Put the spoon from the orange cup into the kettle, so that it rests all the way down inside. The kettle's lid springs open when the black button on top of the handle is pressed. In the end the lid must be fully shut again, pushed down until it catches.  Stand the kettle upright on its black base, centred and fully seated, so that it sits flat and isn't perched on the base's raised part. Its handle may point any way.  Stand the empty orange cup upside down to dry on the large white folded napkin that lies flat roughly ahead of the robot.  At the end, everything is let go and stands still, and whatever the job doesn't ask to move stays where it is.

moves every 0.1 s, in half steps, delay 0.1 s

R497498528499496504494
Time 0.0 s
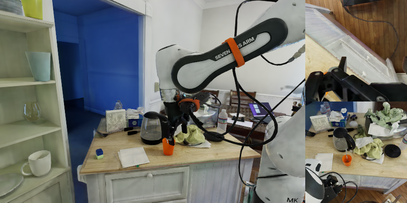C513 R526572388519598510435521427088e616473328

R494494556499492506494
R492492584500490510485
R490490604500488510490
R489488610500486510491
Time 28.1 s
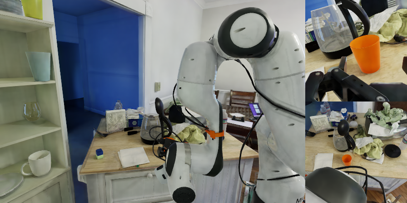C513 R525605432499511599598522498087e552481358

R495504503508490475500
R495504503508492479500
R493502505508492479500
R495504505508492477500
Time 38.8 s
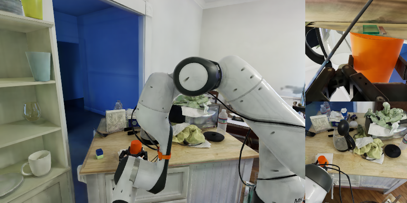C513 R478611442504495600400499504066e528507366

R510478490509506495490
R508484489507506495490
R508490491503506496490
R505494495
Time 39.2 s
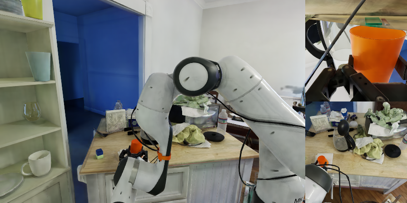C513 R479609441505491600400499505066e528508366

R502496498
hold
hold
hold
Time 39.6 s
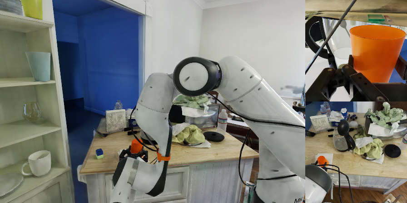C513 R479608441507491599400500507066e528508366

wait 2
R500508502
R500516502
R500522502
R500524502
R498522502
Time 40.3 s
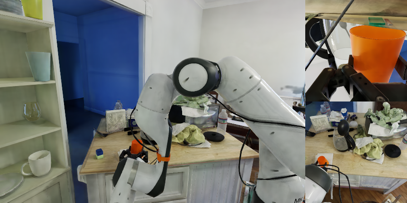C513 R479609441507491599400501507066e528508366

R498518502
R498512502e498512514
R498508502e500508514
R498506502502498502522
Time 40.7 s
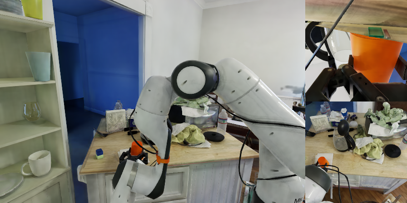C513 R479611441508492599400501508066e527510367

R496504501502498502522
R494504501502496502522
R494504501502496502516
R496504501502496502507
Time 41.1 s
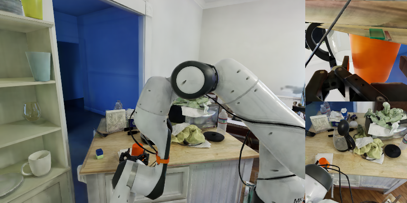C513 R479612441507491599400501508088e527511368

hold
hold
hold
hold
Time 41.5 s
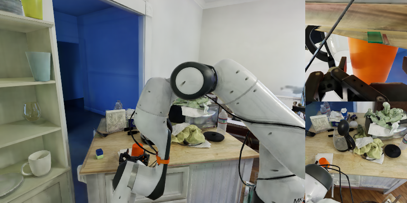C513 R479612441506491599400500507087e527511368

hold
hold
hold
R497496469
R496492440
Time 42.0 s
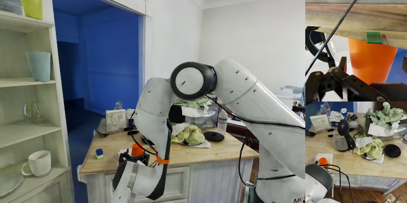C513 R479612441506491599400500506087e527511368

R498492439
R503492423
R507490414
R510492429
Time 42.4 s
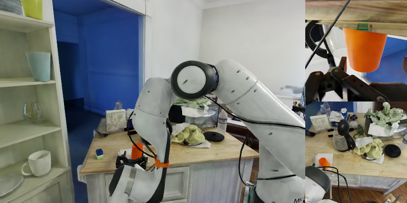C513 R477611433505491599400499505087e526511366

R520466457493500485500
R529440487485498469500
R539412509479498458500
R544394516472498453500
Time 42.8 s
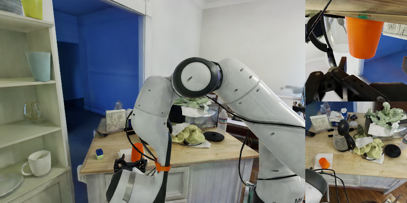C513 R477608426504493600400509504087e530505363

R550388519466496450500
R554388515464492449500
R563398513464490449500
R569406512462490451500
